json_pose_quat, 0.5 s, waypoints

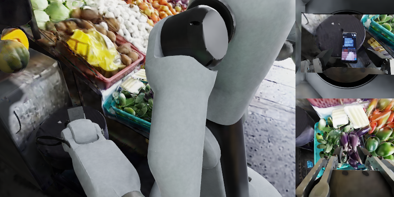R 297 -188 26, 55 -3 -84, -7 -100 -1, 46. L 371 253 -10, 58 -33 -75, -51 -86 -1, 98. Camera -181 541 687, 48 -58 -66, -77 -63 0
{"right": {"position": [0.297, -0.188, 0.026], "rotation": [0.003, 0.957, -0.035, 0.287], "gripper": 0.046}, "left": {"position": [0.371, 0.253, -0.010], "rotation": [0.090, 0.900, -0.250, 0.345], "gripper": 0.098}}

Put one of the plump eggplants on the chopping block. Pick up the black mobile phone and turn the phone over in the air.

{"right": {"position": [0.298, -0.164, 0.004], "rotation": [0.013, 0.963, -0.056, 0.262], "gripper": 0.045}, "left": {"position": [0.383, 0.239, -0.036], "rotation": [0.093, 0.901, -0.266, 0.331]}}
